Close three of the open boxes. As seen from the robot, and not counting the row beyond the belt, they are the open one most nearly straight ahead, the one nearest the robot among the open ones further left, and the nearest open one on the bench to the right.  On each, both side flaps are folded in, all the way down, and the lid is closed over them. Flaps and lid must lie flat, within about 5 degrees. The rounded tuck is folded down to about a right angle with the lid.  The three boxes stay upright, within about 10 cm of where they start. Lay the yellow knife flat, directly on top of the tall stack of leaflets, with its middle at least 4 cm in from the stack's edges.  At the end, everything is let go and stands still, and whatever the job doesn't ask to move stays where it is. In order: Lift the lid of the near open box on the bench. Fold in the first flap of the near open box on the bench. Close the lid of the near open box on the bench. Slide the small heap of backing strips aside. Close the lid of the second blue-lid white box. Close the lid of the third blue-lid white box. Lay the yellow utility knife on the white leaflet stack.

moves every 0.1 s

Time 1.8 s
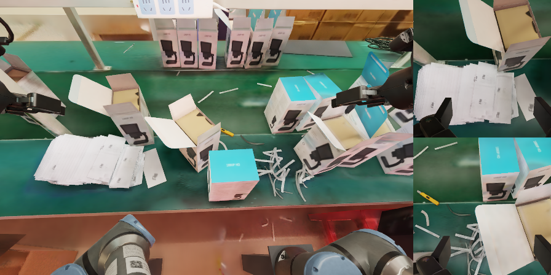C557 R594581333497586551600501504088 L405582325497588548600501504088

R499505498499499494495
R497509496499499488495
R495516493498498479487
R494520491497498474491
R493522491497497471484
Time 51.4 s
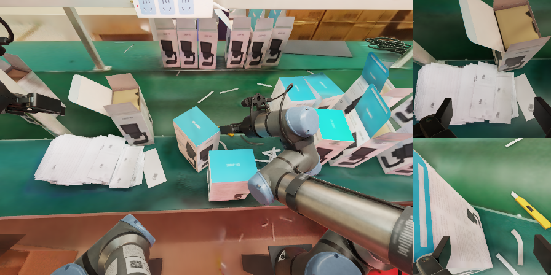C557 R524640356451574546586532540087 L405582325497588548600501504088

R511495504 L506506506502498501500
R522491508 L513512511505495501500
R527471500 L524522519509492502500
R522455489 L529526523511490502500
R523444480 L533530527512489503500
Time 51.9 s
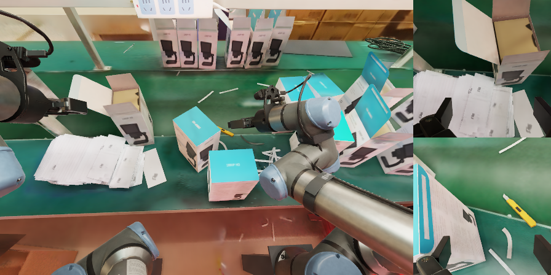C557 R533629355451574545586532539087 L413590332489581557599503514088

R526448480 L533529527511488503500
R531452480500502498500 L533530527511488503500
R533453480499503497500 L533530527511489502500
R539455480499504496500 L532531527512489502500
R542457479499505496500 L532531527512489502500
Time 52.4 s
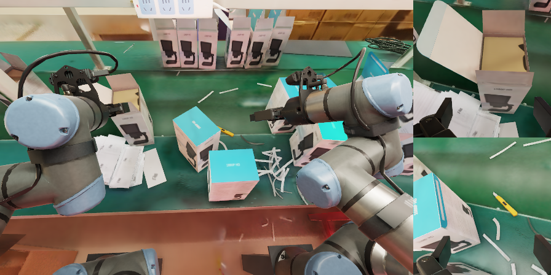C557 R548608345456577546589530536087 L428603345474569568594503533088

R546460478500506494500 L532531526512488503500
R549462478500507493500 L533531526511489503500
R533476487500505495500 L528526522509491502500
R514489495 L522521518508493502500
L511511509504496501500
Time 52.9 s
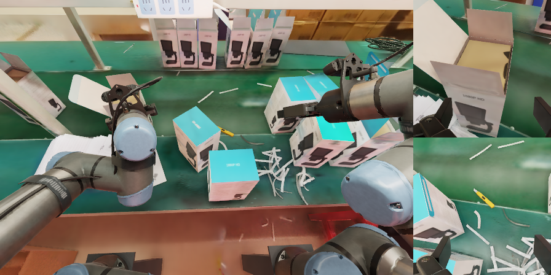C557 R563597339465580549593523529087 L440615355461557573588500547088

L505505504
hold
hold
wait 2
L496503517
L492506533
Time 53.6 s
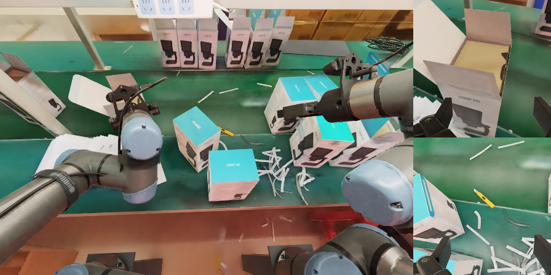C557 R563597339465580549593523529087 L440616359461556573588500547088

L489509545
L489508544
L490509541
L491511537
L493515529
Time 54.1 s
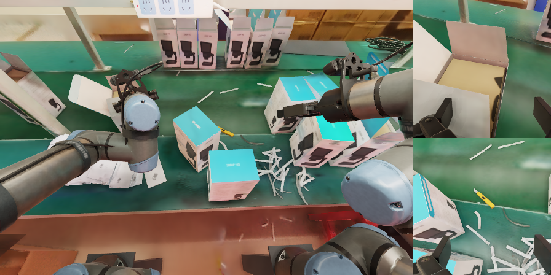C557 R563597339465580549593523529087 L435619377461556573588500547088

L494518523
L497516512
L499512505
L500508500
L500509500
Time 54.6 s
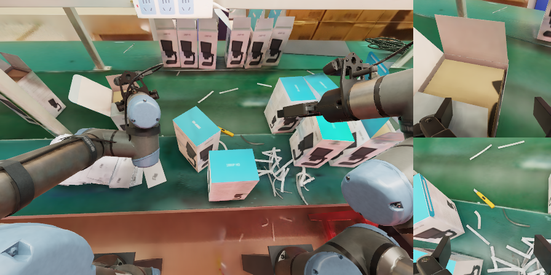C557 R563597339465580549593523529087 L434624382461556573588500547088

L500508500
L500508500
L499492506
L497477514
L496459528
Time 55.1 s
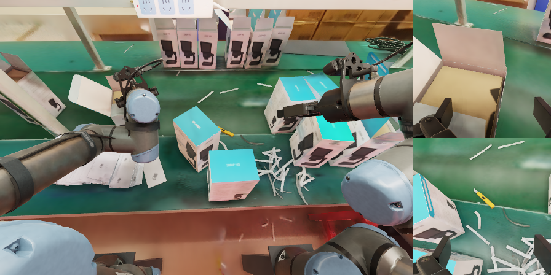C557 R563597339465580549593523529087 L434621385461556573588500547088

L496453537
L494458548
L492470554
L490490557
L489502557
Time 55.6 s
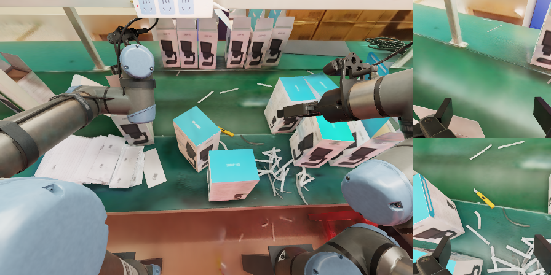C557 R563597339465580549593523529087 L430606408461556573588500547088

L491519542
L493525527
L499519503
L502507490
L506500477
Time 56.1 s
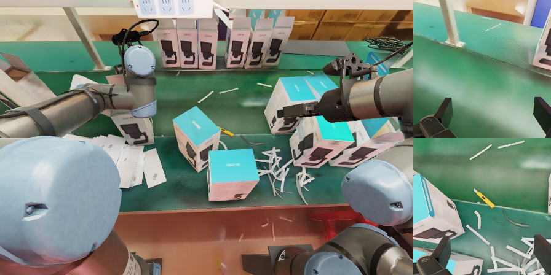C557 R563597339465580549593523529087 L429612414461556573588500547088

L508498473
L506506466
L504513460
L502522462
L503525468
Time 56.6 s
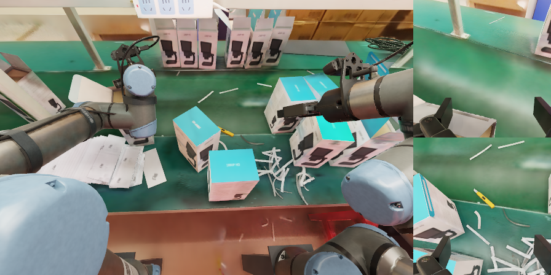C557 R563597339465580549593523529087 L430617399461556573588500547088

L504524476
L505521478
L503514488
L502511494
L501508500
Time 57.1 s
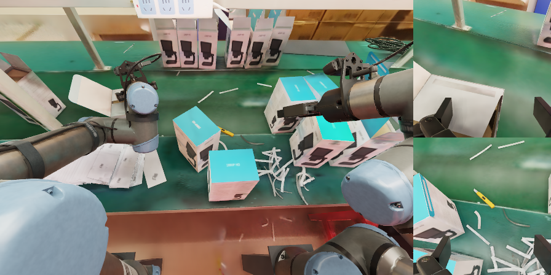C557 R563597339465580549593523529087 L432624392461556573588500547088

L501509499
L500508499
L500508499
L501495496
L502483492
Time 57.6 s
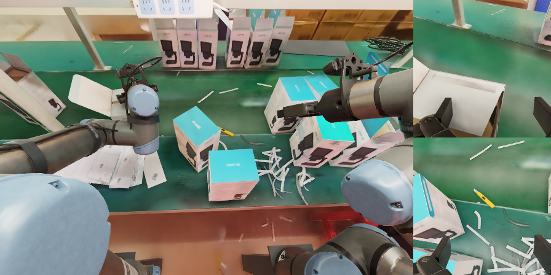C557 R563597339465580549593523529087 L432625392461556573588500547088

L504477470499501502500
L506481453498502504500
L505491441497503505500
L502496443497503504500
L499500443498503504500
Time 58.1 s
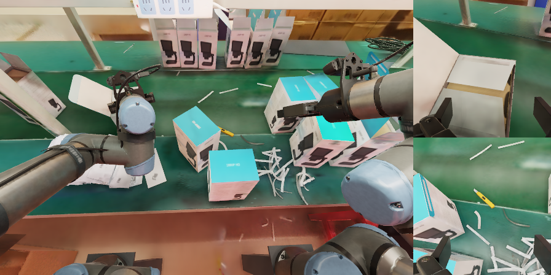C557 R563597339465580549593523529087 L433618370460556572589506544088

L497500443498503504500
L498501463499502503500
L499501484
hold
hold
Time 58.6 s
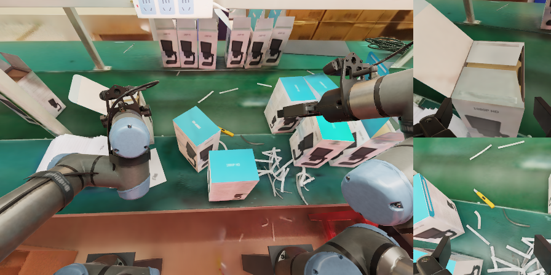C557 R563597339465580549593523529087 L432618359460555573590509543088

hold
hold
hold
hold
L479500486499501501500
L457500472498502502500
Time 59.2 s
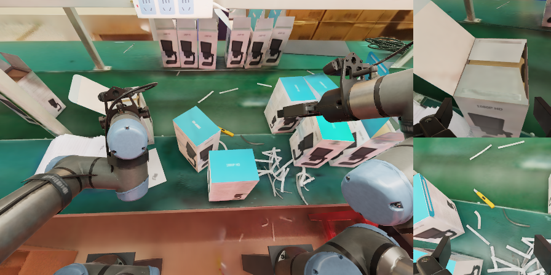C557 R563597339465580549593523529087 L428619356460556572590510542088

L437498466
L434497473
L427498479
L422498482
L432499487
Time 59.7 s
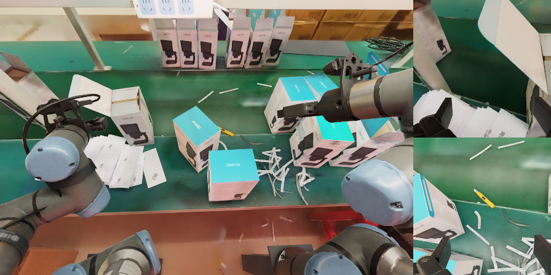C557 R563597339465580549593523529087 L396618345460556572591512541088

L444499491
L464501510
L473502526
L489499534
L496496528
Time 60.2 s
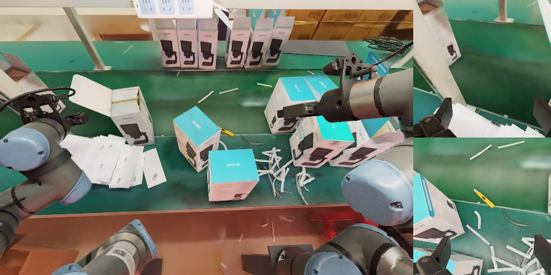C557 R563597339465580549593523529087 L382619352460557572591512541088

L509482519
L517472513
L529464509
L535465509500501501500
L543475512499502503500
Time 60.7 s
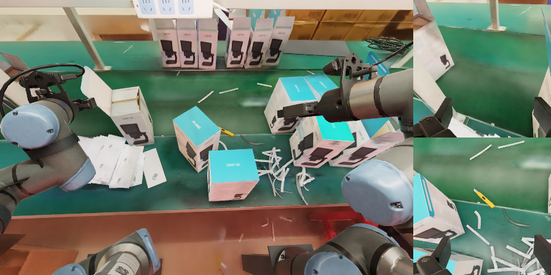C557 R563597339465580549593523529087 L393607358460557572591512540088

L548484513499503504500
L551496516496506508500
L550501516494509511500
L546514517492511514500
L543521515493511514500
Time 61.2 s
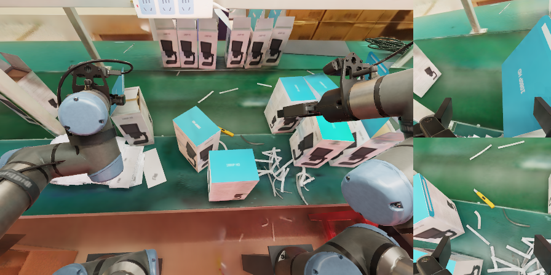C557 R563597339465580549593523529087 L415608364460557572592529527088

L532527513494509512500
L524526511496507509500
L513526508497505506500
L511527506498504504500
L514515505498502502500
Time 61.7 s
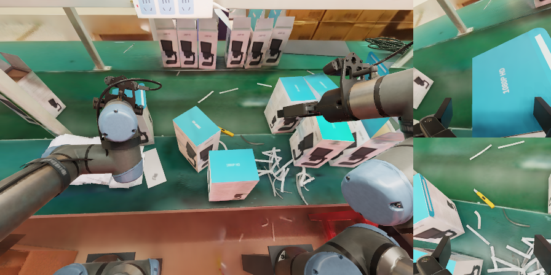C557 R563597339465580549593523529087 L424619369460556573589542517088

L520505505
L524496505
L523495506
L516502504
L508510502
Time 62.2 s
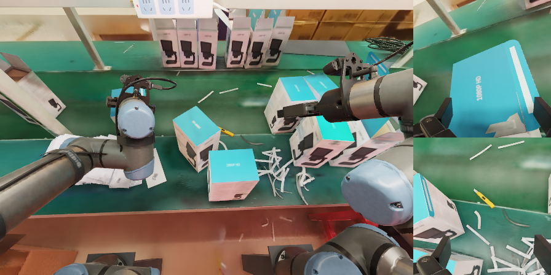C557 R563597339465580549593523529087 L433620371461556573589542516088

L500516500
L499516500
L498513500
L498509500
L496505500
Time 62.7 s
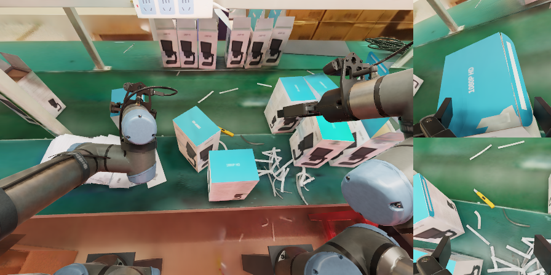C557 R563597339465580549593523529087 L433626370461556573589542516088

L494504499
L493502499
L494501499
L496499500
L498499500
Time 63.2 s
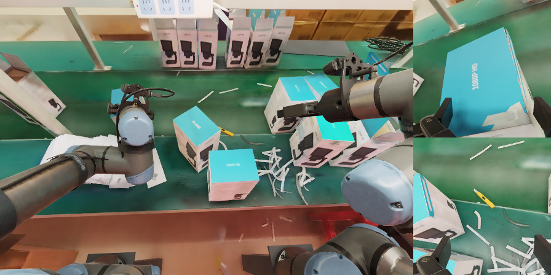C557 R563597339465580549593523529087 L431627370461557572589542516088

hold
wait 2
L506496497
L512493494
L512477486
L507462482
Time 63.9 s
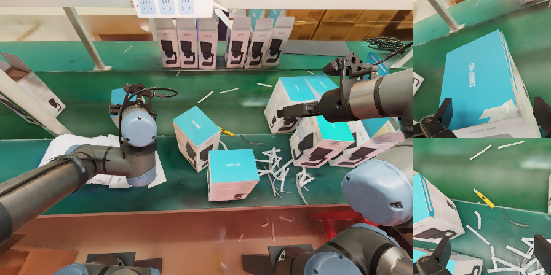C557 R563597339465580549593523529087 L434623367461557572589542516088

L509458483501499499500
L515466488500498499500
L537488507494489492472
L554504522488481487472
L573519536484476482460
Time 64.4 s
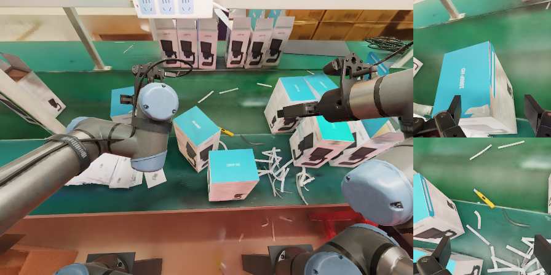C557 R563597339465580549593523529087 L448615368457568560590534526065

L577523537484476482469
L579524537488481485480
L578524535492487488491
L578526533495493491500
L580527534497495491500
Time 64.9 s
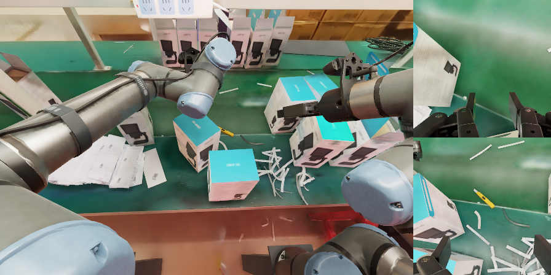C557 R563597339465580549593523529087 L484626384462584538588521543039

L575529530497495492500
L570530525497495492500
L556531515494492491500
L548532507493490491500
L538533501490486490500
